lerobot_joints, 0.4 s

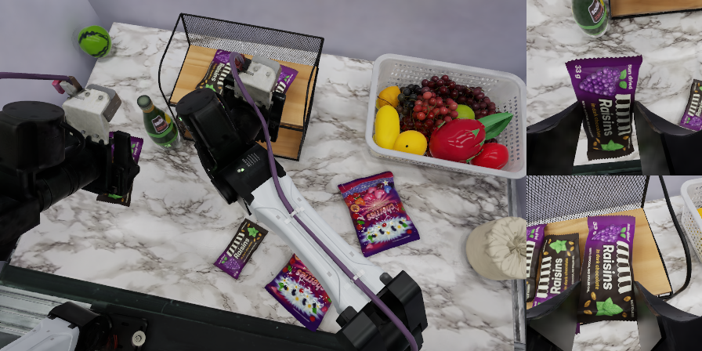R joints 51 126 116 -20 59 27, 470 36 226, 93 -22 -29, -22 -97 0, 52. L joints -12 67 71 -50 -3 -3, 299 258 242, 69 -8 -72, -11 -99 -1, 52. Camera 134 -29 779, 32 7 -94, 18 -98 -1
{"right_j1.pos": 51.2, "right_j2.pos": 126.5, "right_j3.pos": 116.0, "right_j4.pos": -20.4, "right_j5.pos": 58.7, "right_j6.pos": 26.8, "right_grip.pos": 61, "left_j1.pos": -12.1, "left_j2.pos": 66.7, "left_j3.pos": 71.1, "left_j4.pos": -49.7, "left_j5.pos": -3.2, "left_j6.pos": -3.2, "left_grip.pos": 61}

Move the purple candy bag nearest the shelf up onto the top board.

{"right_j1.pos": 49.3, "right_j2.pos": 127.7, "right_j3.pos": 117.0, "right_j4.pos": -19.5, "right_j5.pos": 57.8, "right_j6.pos": 24.7, "right_grip.pos": 23, "left_j1.pos": -12.1, "left_j2.pos": 66.7, "left_j3.pos": 71.1, "left_j4.pos": -49.7, "left_j5.pos": -3.2, "left_j6.pos": -3.2, "left_grip.pos": 23}
